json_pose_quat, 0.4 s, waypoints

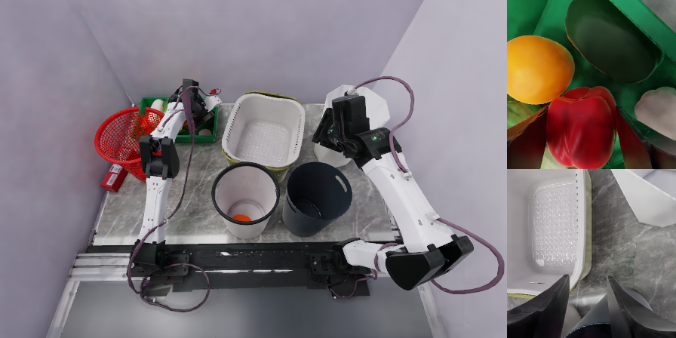R 328 -225 304, 78 -4 -63, -24 -94 -25, 41. L 629 245 61, 57 -11 -81, -70 -58 -42, 68. Camera -124 6 864, 51 -2 -86, -1 -100 2
{"right": {"position": [0.328, -0.225, 0.304], "rotation": [0.061, -0.886, 0.167, -0.428], "gripper": 0.041}, "left": {"position": [0.629, 0.245, 0.061], "rotation": [0.092, -0.841, 0.447, -0.292], "gripper": 0.068}}

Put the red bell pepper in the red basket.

{"right": {"rotation": [0.062, -0.885, 0.167, -0.429], "gripper": 0.042}, "left": {"position": [0.588, 0.197, 0.204], "rotation": [0.106, -0.841, 0.393, -0.356], "gripper": 0.028}}
